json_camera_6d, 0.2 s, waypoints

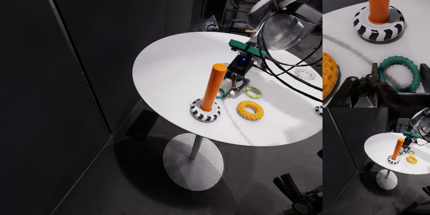R 236 -64 635, -64 77 6, -63 -56 53, 65. Camera 431, 0 -69 -73
{"arm": {"position": [0.236, -0.064, 0.635], "rotation": [-0.440, -0.302, -0.845, -0.634, -0.562, 0.531], "gripper": 0.065}}

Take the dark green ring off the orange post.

{"arm": {"position": [0.237, -0.064, 0.633], "rotation": [-0.443, -0.303, -0.844, -0.631, -0.563, 0.534], "gripper": 0.026}}
